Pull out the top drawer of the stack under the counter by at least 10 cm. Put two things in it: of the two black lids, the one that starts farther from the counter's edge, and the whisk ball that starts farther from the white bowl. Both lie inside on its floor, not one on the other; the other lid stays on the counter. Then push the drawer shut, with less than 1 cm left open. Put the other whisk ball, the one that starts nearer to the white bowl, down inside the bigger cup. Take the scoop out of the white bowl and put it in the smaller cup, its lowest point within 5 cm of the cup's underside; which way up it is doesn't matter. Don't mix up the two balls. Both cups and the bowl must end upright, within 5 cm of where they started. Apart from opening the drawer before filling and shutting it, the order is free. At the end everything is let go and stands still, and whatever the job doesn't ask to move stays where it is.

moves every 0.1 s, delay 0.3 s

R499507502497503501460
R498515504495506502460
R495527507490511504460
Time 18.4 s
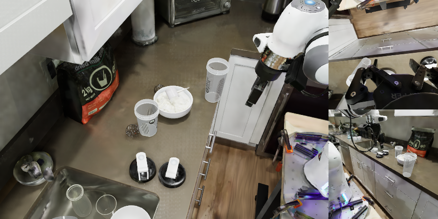C546 R574655412489598514454508412088e693575362

R492537511487515506460
R491544513485517507466
R491547515484518507476
R491548515484519507486
R490547515484519507500
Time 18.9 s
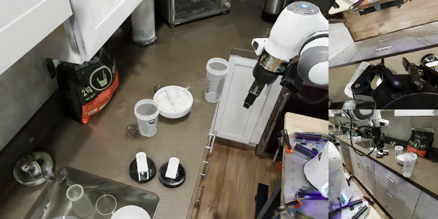C546 R573662413486599507446498416050e690573363

R490547515484519506500
R490546515484519506500
R489547514483518507500
R489547513484517507500
R489548514484516507500
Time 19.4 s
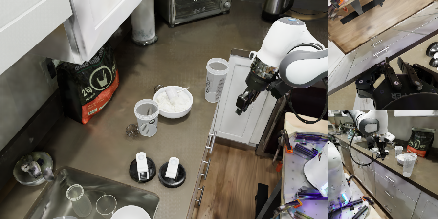C546 R570679418477597491429477434030e680567371

R489549515485516506500
R490549517486516505500
R489549520486516505500
R488548522487516505500
R487549525488516505500
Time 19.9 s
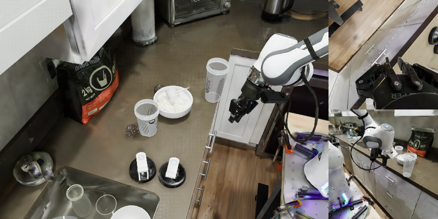C546 R567696420464590475420456460030e665563385

R486550524488515504500
R485550524487515505500
R485550524487514505500
R487547524489513505500
R491540522491510504500
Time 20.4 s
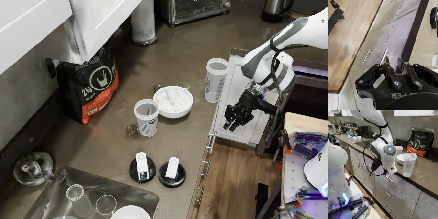C546 R565712424450580468418444490030e640564394

R492534520493509503500
R492527516494507503500
R491521512494506504500
R492517510495505504500
R493514509496505504500
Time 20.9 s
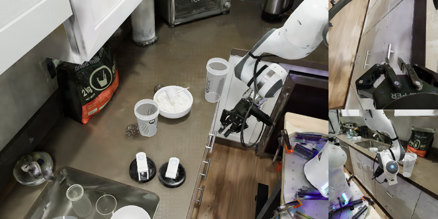C546 R562726429441573466420441511030e614573397

R494510508497504503500
R494508507498503503500
R494508506497503504500
R494508506497504504500
R495508506497503504500
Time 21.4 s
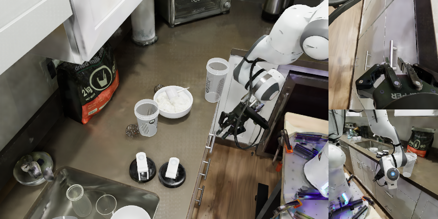C546 R561732431438570465422441519030e606579400

R496506506499502503500
R496503505
R495500504
R495499504
R495498504
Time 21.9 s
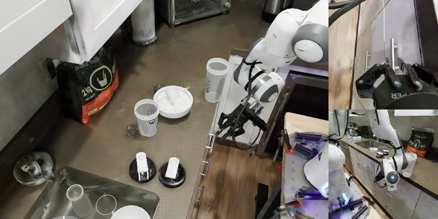C546 R561734432436568465424440524030e603582402

R497499503
R498500502
hold
hold
hold
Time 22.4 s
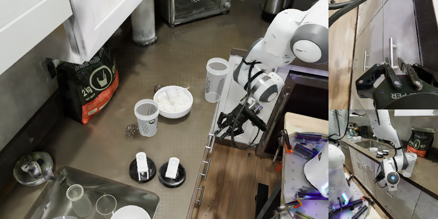C546 R560734433434567466425439524030e602583403

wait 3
R496504497500500502500
R492509494501500504500
R488515490502499506500
R486520488502499506500
R487520489502499506500
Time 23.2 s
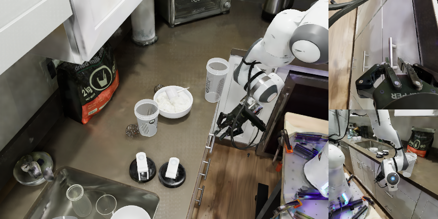C546 R559735432433566466426437524030e602584403

R489518492502499505500
R494512496501499503500
R497507500
R499502502
R500500502
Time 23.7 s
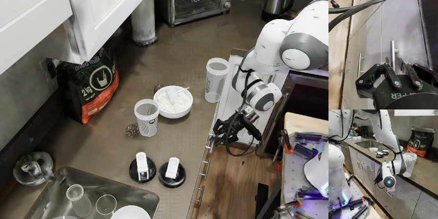C546 R554740428428561467431431522030e597589404

hold
hold
R500499500500500500470
R500499499500500500470
R500499499500500500473
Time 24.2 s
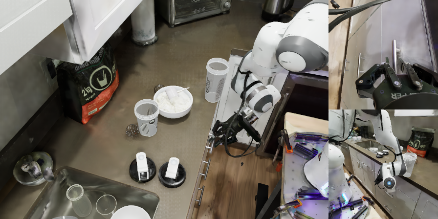C546 R553741428428561467431431522030e595591405

R501500499500500500483
R503501499500500499488
R503501499500500499487
R503501499501500499487
R503501499
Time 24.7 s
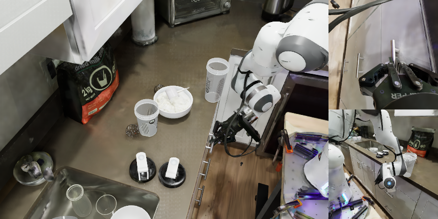C546 R553741428427560467432430522013e595590405

R503501499
R503501499
R503501499
R513501496500500497490
R523501492499500495490
R536501488499500493490
R547501485498500491490
R554501482497499490490
R558501481496499489490
R559501481496499489490
R558501482497499489490
R556501482497499489490
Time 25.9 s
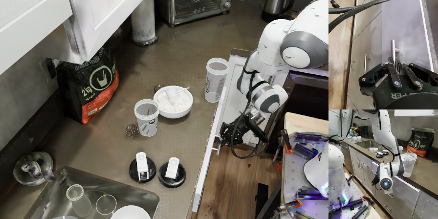C546 R562741425430563467429434523013e598588405

R555501483497499489490
R541501487497499491490
R539500489497499492490
R535500490498499492490
R533500491498499492490
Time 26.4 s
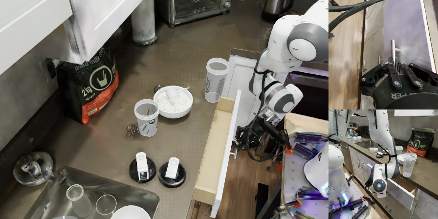C546 R579741419437569465423442525013e602584406

R527500493498499493490
R525500493498499494490
R522500494498499495490
R521500495498500495490
R520500495498500495490
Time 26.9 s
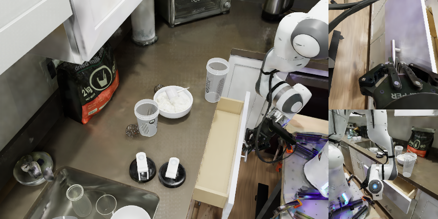C546 R589741416441572464419447526013e605582406

R518500496498499495490
R518500496498499495490
R518500496498499495490
R518500496498500495490
R516500496498500496490
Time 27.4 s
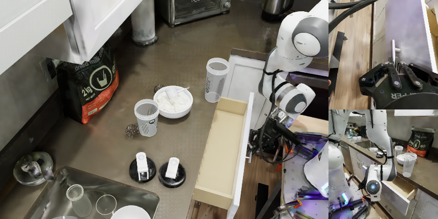C546 R593741415443573463418449526013e606582406

R514500497498500496490
R511500498499500496490
R510500499499500497490
R509500499499499497490
R508500499499499497490
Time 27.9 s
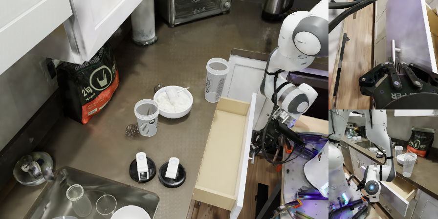C546 R596741414444574463417450526013e606581407

R508500499499499497490
R508500499499499497490
R508500499499499497490
R504500500499499499519
R500500500500499501519
R500500500500499501519
R498499502500500501510
R504490509
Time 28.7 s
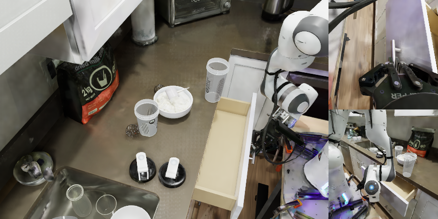C546 R596741414444574462417451526017e607581407

R510481515
R512464520498501495500
R509449525495502489500
R500500500500500500500
R500500500
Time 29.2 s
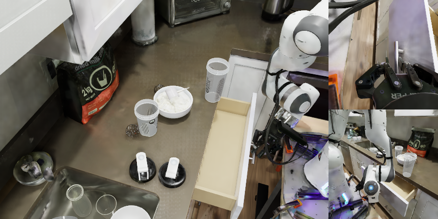C546 R599741414445574461416451524032e607581407

R499503499
R499502501
R499502502
R499502502
R499493504
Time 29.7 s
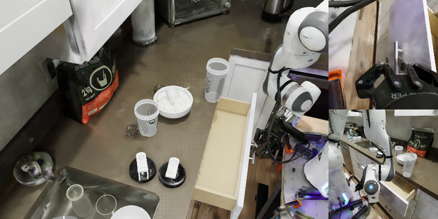C546 R600740413446575461416451522032e610579407

R499484506
R499474509498501497500
R499464512497502494500
R498451517494503487500
R494440520492505483500
R487435519491506480500
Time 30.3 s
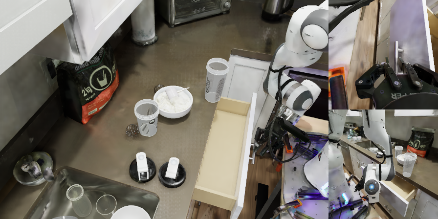C546 R602738414448576460414453521032e614577406

R481433518491508479500e623471473
R471439509495507483500e607482474
R464445503499506487500e587490475
R456456496503504492530
R453467489505502496530
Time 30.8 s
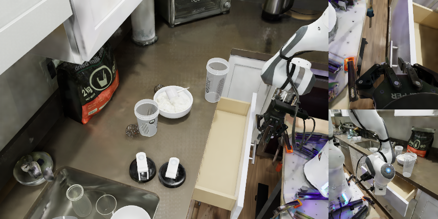C546 R603723420468582452405477524032e639565399

R455477483506501497526
R457484480505499496517
R457486479505499496508
R455486479505499496500
R453484481505499497500
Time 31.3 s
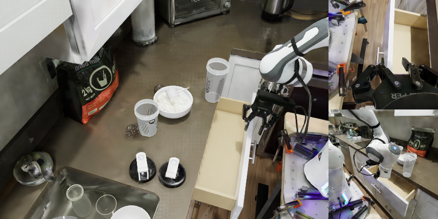C546 R588710418475586455404484523058e657563392

R450483481505499497500
R450483482504499498500
R450484482504499497500
R450486482504499497500
R450489483505500496500
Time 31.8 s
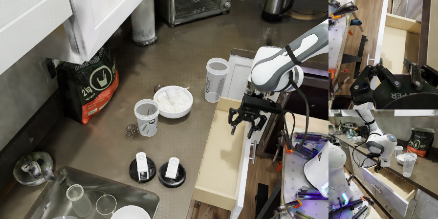C546 R573706410480590461402486516062e654562390

R450490483505499496500
R451491483506499495500
R451492484506499495500
R450492485506499495500
R450492485506498495500
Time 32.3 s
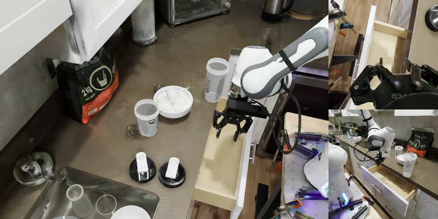C546 R557700402482592466402485510062e649562388

R449492484506498495500
R450491483506498495500
R450491482506498494500
R451491482506498494500
R452490481505499494500
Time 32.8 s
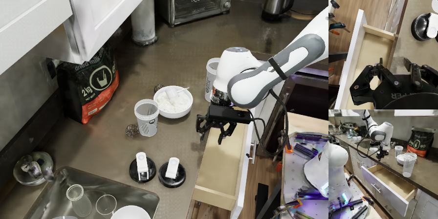C546 R541696396485595473401486504062e640563386

R452490481505499493500
R452490481505499493500
R452490482505499493500
R452491482504499494500
R452492482504499494500
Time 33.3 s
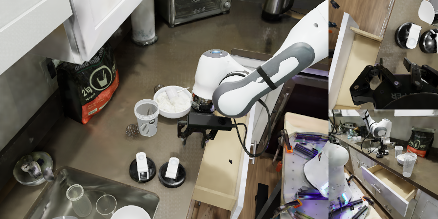C546 R524692388488597479401487498062e630565383

R452492482505500494500
R451492482505500494500
R451492481506499494500
R451493482506499494500
R454495483507499494500
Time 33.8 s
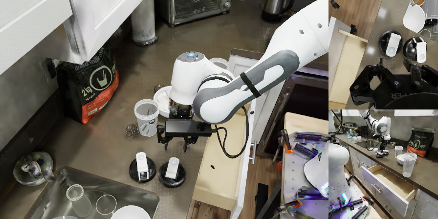C546 R508689381490598483401489494062e619569380

R463497488506500494500
R469500490506500494500e468522494
R473501493506500494500
R477500494506500494500
R479499496506501495500
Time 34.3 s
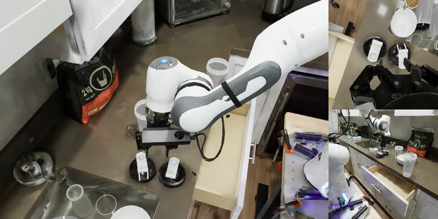C546 R493687374493599488401491489062e608575377

R482499498505501495500
R486499499505502496500
R489501499505501495500
R491503499506501495500
R492504499507500495500
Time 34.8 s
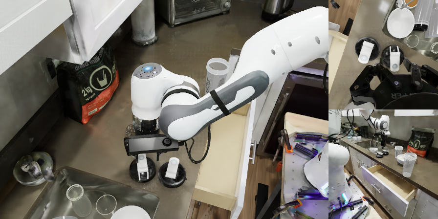C546 R486687371495600492401494485062e602580375

R492504498507500496500
R494502498506501496500
R497500499504502496500
R498498501504503496500
R499497502503503497500
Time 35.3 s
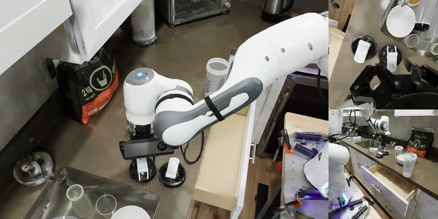C546 R483689371497600496402496482062e598583374

R500496502503503497500
R500497502503503497500
R500497502503503497500
R499499501502502498500
hold
